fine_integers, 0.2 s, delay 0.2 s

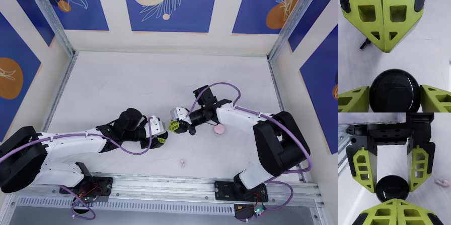R 213 -25 115, -21 86 -46, 96 26 6, 0. L 198 14 85, 27 -76 -59, -96 -28 -7, 50. Camera -132 -38 836, 50 3 -86, 4 -100 -1
21271,-2521,11520,-12860,-17391,-8471,0,19813,1427,8470,19261,-14938,10322,4982

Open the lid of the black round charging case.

21052,-2507,11642,-12723,-17252,-8436,0,19815,1424,8509,19261,-14938,10322,710
